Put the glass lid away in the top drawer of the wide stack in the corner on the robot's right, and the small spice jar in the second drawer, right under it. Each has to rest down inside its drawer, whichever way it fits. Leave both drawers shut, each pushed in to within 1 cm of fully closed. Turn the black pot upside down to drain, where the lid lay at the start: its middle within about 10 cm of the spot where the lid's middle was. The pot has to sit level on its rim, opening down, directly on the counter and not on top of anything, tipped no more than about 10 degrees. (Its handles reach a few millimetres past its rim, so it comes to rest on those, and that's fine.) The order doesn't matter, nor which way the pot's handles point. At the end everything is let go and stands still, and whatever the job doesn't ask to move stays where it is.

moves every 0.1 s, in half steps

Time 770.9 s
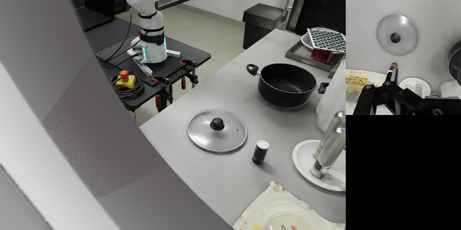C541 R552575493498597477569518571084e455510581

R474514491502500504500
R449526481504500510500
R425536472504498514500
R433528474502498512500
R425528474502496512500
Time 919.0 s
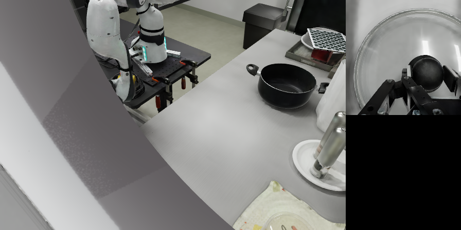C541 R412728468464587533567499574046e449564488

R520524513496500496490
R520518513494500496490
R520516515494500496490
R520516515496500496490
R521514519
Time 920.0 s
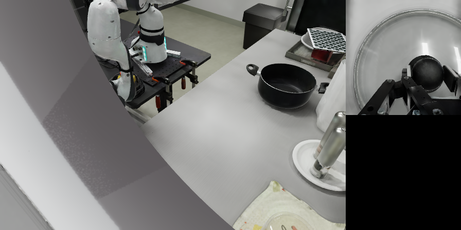C541 R414731470465588532567500575046e449566488

R504498504
R502498502
hold
hold
hold
R500472500500500498514
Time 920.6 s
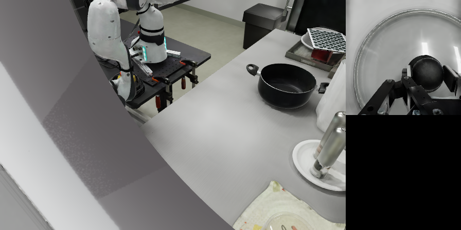C541 R415731470465588532567500574046e449565488

R500446500500500498512
R510420492500500494512
R520402485500498490506
R539394479501496480500
R553392478503494474500
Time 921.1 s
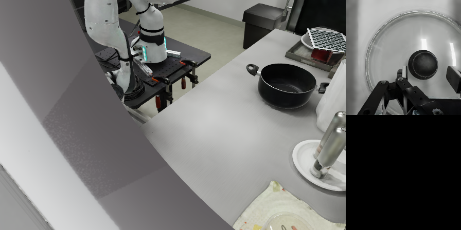C541 R418718466469591529566499575059e448554493

R567396480503494472500
R576400484503494474500
R586408492501494482500
R594416497502494488500
R596428505502494496500
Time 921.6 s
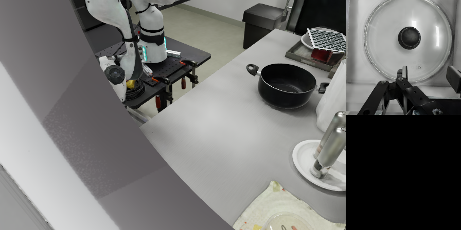C541 R433701461479595525563493578059e448539503

R594438511502494500500
R578452512500498504500
R579460518500500508500
R579464520498502510500
R571468518498502510500
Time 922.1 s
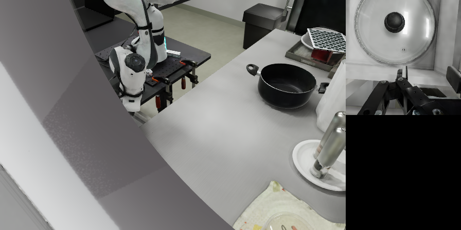C541 R449693464477595522561496579059e456531507

R571474526496502508500
R571480534494504508500
R561486534494504508500
R563496542492504504500
R563504548490506502500
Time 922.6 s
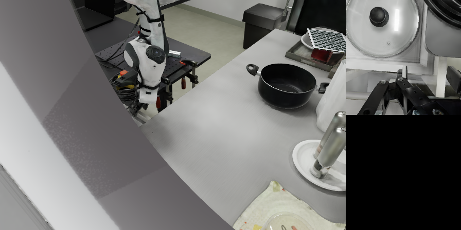C541 R462690471473594520562501578059e464526510

R555508544492506500500
R551516551490506498500
R550520553490506498500
R541520547490506498500
R545522551490508496500
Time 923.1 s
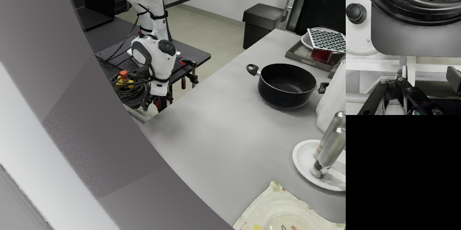C541 R472693483475596516565504576059e469526511

R545522549490508496500
R543522545492508496500
R529536525494506498500e547528471
R514548506e545542457
R504556492
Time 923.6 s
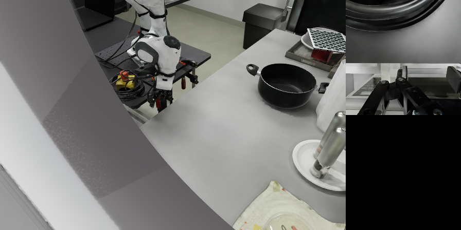C541 R478696492478597512568506573059e474527509

R500550486
R497550478
R497548474
R497546472
R499546474
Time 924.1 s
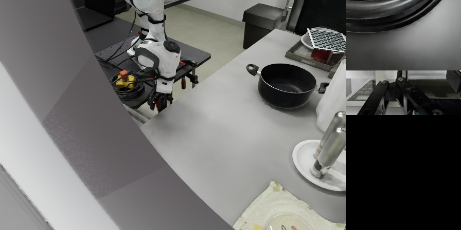C541 R478701493479597513568505573059e477531505

R499546476
R499546476
R499544476
R497538476
R497532476
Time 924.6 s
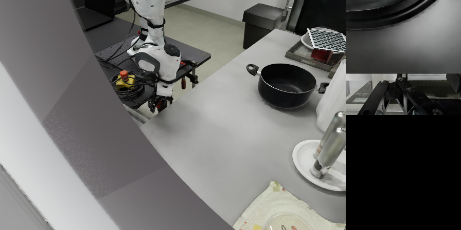C541 R478704493479597513568505573059e479535502

R497526476
R497522476
R497522476
R497520480
R500516488
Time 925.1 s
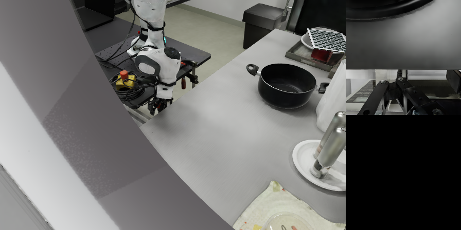C541 R478707491478597512568506573059e480537500

R500510494
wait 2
R500494500
R500494502
R500494502
R500494502
R500494502
R500494502
R500494502
R500494502
R500494502
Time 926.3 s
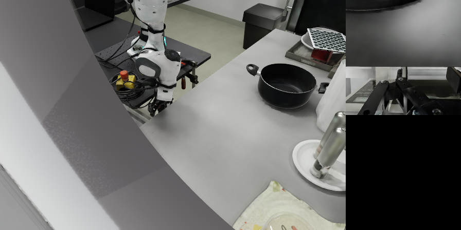C541 R478708490478597512568506573059e481538499

R500494502
R498496504
R498498502
hold
hold
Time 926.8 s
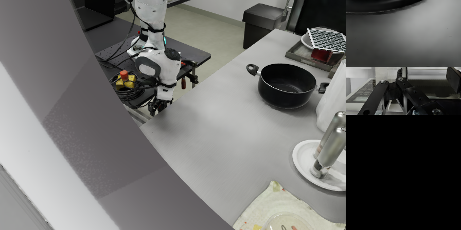C541 R478707490478597512568506573059e481538500

hold
R486502486500500502472
R473502473500500502472
R465502463502500500475
R461502455502498500484
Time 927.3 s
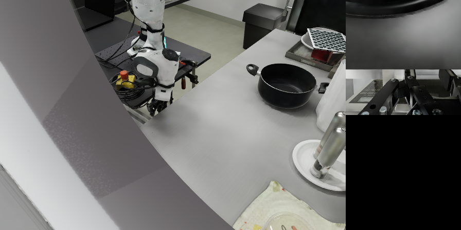C541 R476707488478597512569506573034e479538499

R465504459502498502493
R473504465
R481506471
R479506465
R473506459
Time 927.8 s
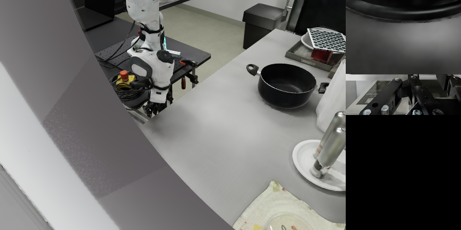C541 R472707485479597513569505573031e474538499

R469506455500496504500
R454506437498494504500
R442506422496494504500
R429508408494494506500
R419512400494494508500
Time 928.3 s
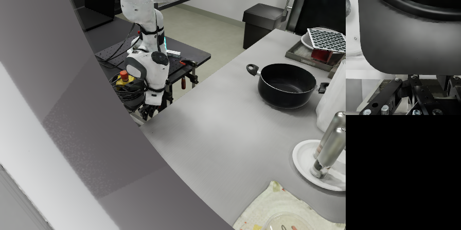C541 R467706478479597511567506574031e471538499

R413514398492494510500
R411516400492494514500
R409520407492494516500
R410522415493494520500
R408524421493494522500
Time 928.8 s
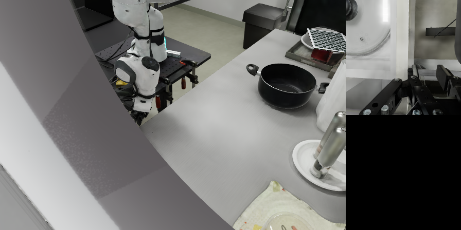C541 R454707465473596505565514574031e468540497

R408526425493496524500
R410530425493500526500
R410532427491502528500
R410534429487504528500
R408536431485506528500
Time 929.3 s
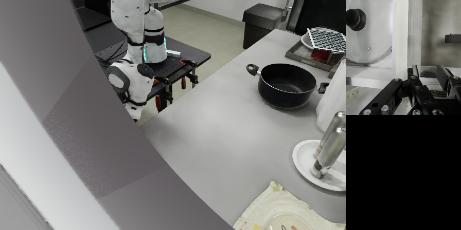C541 R440708456462593500564526572031e470546494

R410538439483508529500
R414540442481510527500e557584460
R423544450479512525500e561590460
R431546454477512523500
R437552456477510519500
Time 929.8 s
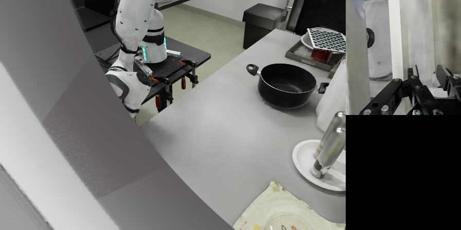C541 R426712451449586493565544562031e478555489

R439556456474510517500
R439558456474512515500
R437560452474512513500
R434560448474512513500
R430560446472510515500
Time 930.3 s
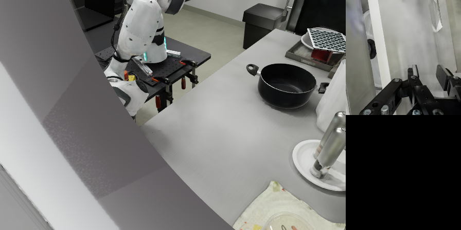C541 R418718447442581487568556548031e481566485

R428562444472510515500
R426564444470512513500
R432564446472510511500
R441562450474508509500
R451558455478506507500
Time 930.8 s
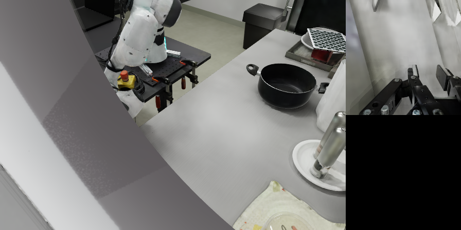C541 R408725443437575480567566533031e478575483

R463546459484504506500
R465536459486502506500
R465530457486502506500
R463526457486500506500
R461526457486500508500
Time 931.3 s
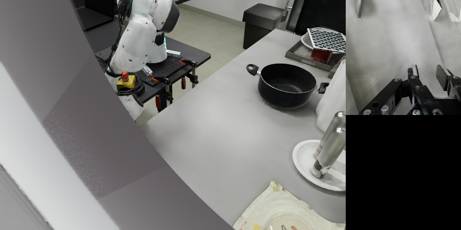C541 R406729442435573478568569526031e476580482

R459526455488500508500
R457524455488500508500e464538497
R459524455488500508500e464536497
R465520461490500506500
R467516463490498506500
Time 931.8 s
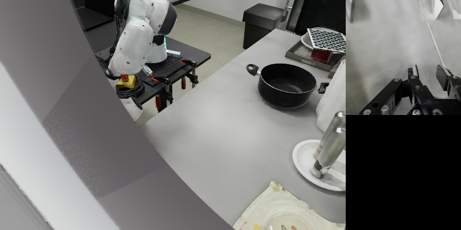C541 R404731440434572477568570522031e474582482

R467514461492496506500
R467512461492496508500
R469512461492496508500
R469512461492496508500
R469512461492496508500
R469512461492496508500
R485504480498498504495
R504498498502500502495
